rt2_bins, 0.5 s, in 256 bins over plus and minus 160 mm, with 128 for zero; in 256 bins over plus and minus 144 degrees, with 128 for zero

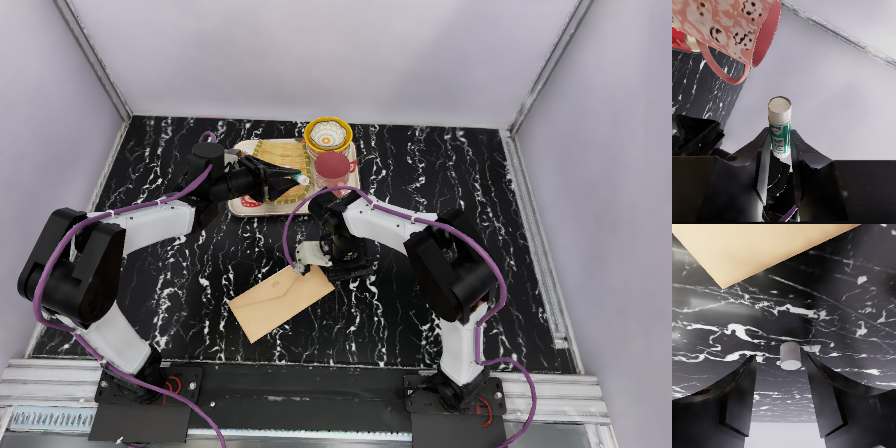R 273 -115 21, -1 -2 -100, 97 25 -1, 49. L 401 40 187, 57 -77 -29, 45 0 89, 19. Camera -128 -50 870, 52 -1 -86, 3 -100 2

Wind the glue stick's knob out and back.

0 143 154 193 153 118 107 113 118 119 126 128 128 128 255
